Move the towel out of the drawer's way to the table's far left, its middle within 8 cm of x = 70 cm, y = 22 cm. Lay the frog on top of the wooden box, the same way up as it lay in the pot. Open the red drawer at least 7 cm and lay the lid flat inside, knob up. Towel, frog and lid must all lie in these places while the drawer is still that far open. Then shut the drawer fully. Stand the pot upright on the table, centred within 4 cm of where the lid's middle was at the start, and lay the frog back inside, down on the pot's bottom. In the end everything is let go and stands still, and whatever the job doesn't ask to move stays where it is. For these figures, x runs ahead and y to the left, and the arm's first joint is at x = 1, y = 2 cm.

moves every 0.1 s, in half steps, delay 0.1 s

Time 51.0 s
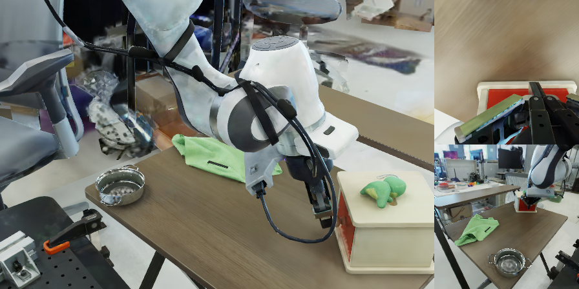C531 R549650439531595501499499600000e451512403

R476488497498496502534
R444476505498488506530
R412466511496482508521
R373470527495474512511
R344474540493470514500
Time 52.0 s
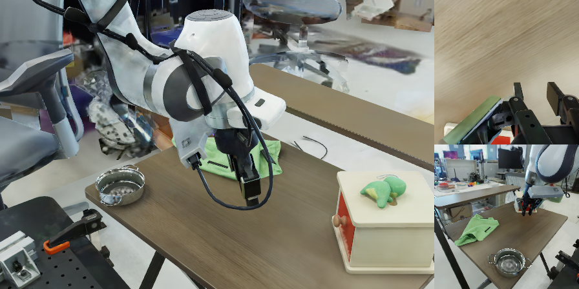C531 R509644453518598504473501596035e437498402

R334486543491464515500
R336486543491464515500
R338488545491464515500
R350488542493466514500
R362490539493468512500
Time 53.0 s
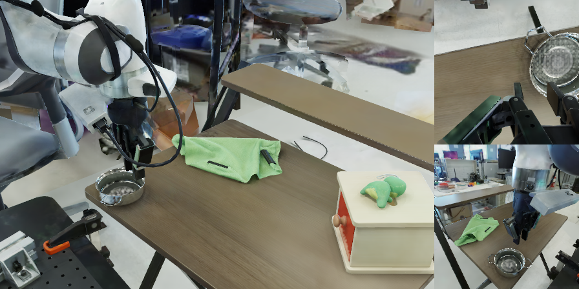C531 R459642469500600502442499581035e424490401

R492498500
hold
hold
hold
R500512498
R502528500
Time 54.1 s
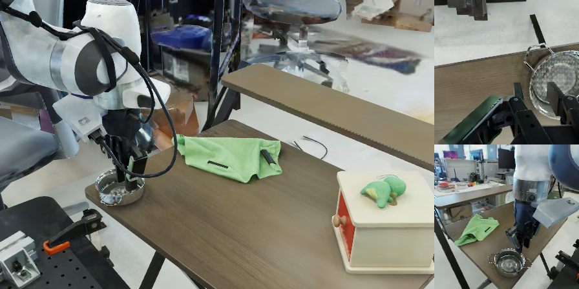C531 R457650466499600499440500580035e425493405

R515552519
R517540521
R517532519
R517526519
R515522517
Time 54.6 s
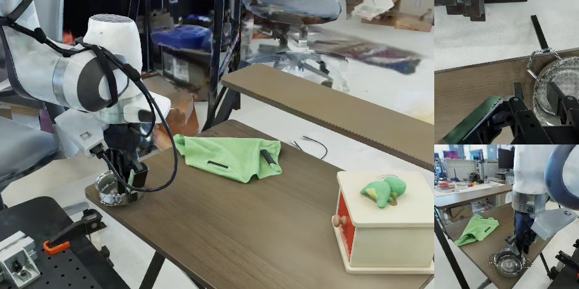C531 R457655467498600499440500580035e427497408

R515520517504500496466
R515520517504500496466
R515520515504500496470
R513518513502500498480
R510514507502500498490
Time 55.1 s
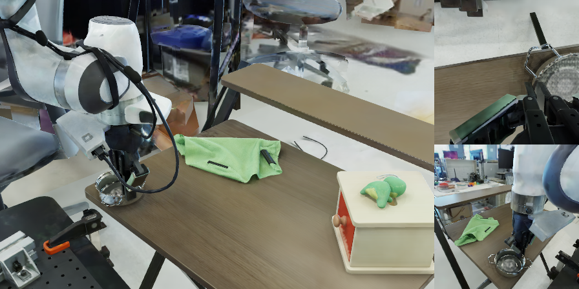C531 R457655468499600500440499580010e427497409

R506514502500502498492
R504514498500502500493
R504514496498502500493
R502514494
R502514494
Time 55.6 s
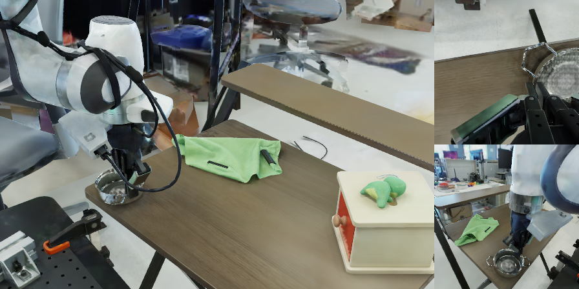C531 R458655469500600501440499580008e428498409

R505502490
R511490487
R530466470
R550442453
R582440424
R603440400
R618452378
R621462367
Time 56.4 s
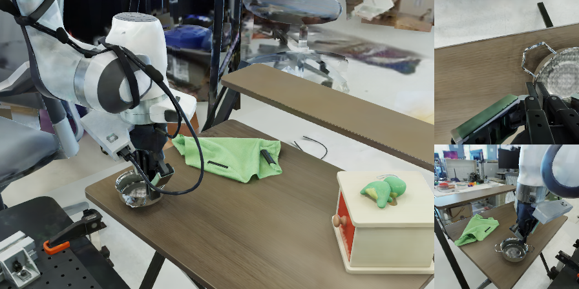C531 R472652462501600502441499581008e432496404

R617470368
R611474372
R594480391
R581484410
R557500441
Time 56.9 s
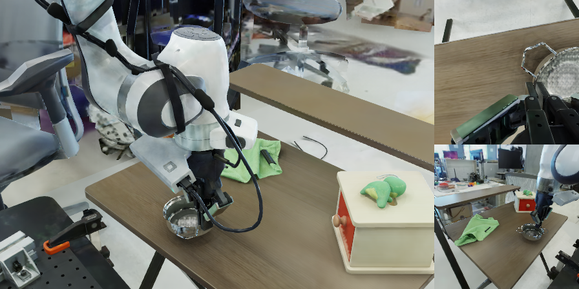C531 R499651436502600501441500581008e443496394

R536518464
R515528485
R504532498
R502524504
R502516508
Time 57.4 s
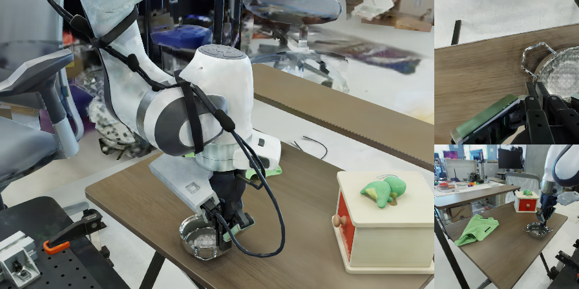C531 R504655431501600500441501580008e447498391

R500512506
R498514504
R498514504
R498514504
R498512504502500502523
R496512504502500502523
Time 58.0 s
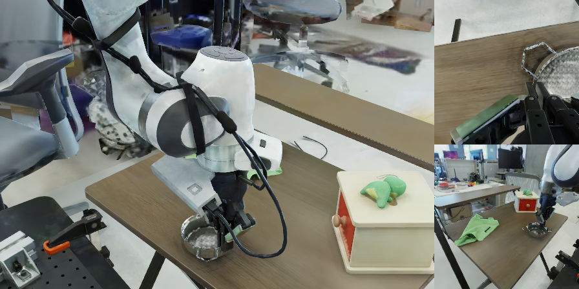C531 R504655431501600500440501580009e448499392

R496512504502500502521
R498506504502500502511
R500498506
R500492506
R500490504
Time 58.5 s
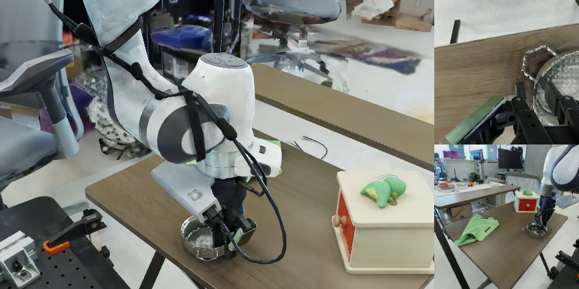C531 R504658431500600500440500580031e449501393

R498492500
R496494498
R496494498
R496494498
R496494498
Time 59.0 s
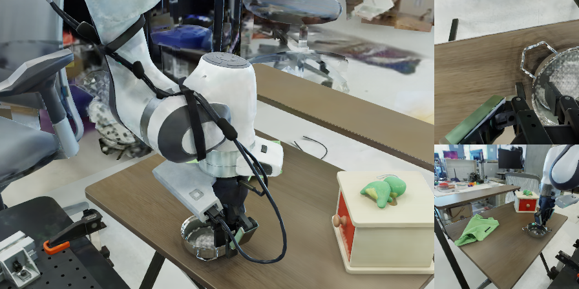C531 R504658432500600501440499580031e449501392

R496494496
R496494496
R496496496
R494496496
R494498494
R494498494
R496498496
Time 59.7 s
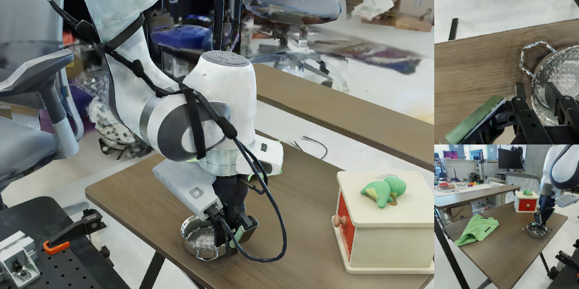C531 R504657432500600501440499580031e449500392

hold
hold
hold
hold
hold
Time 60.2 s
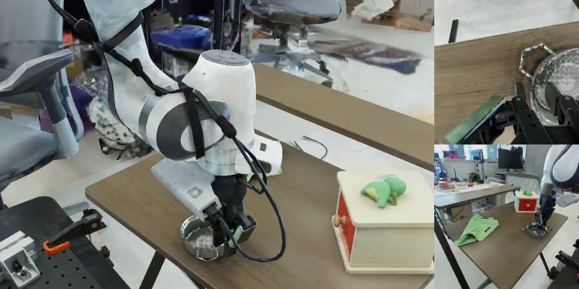C531 R504657431500600500440499580031e448499391

R500488500
R500476500
R504436502
R508402502
R537376510500502498518
R563362515502504498518
R597366523502508498515
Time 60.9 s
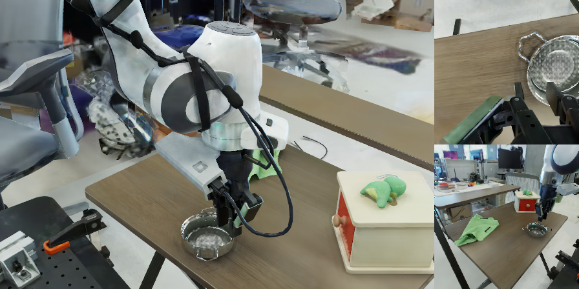C531 R507641433500600500441500581043e443493388

R626376529500510500505
R650400532500510500500
R666422533500510500500
R682456529498510500500
R696486526498510500500
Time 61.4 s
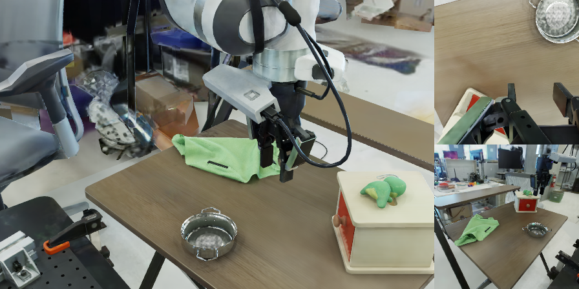C531 R530617436500600502446499584049e443492384

R697516522498510500500
R695536522498508500500
R673544519498508500500
R653544520498506500500
R619540520
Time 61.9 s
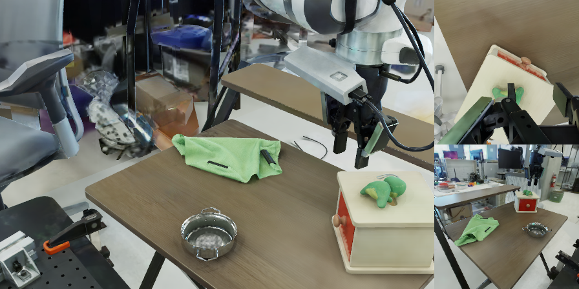C531 R558615437499600502451498587049e456505387

R593534519
R563530519
R543526516
R531524512
R525524511
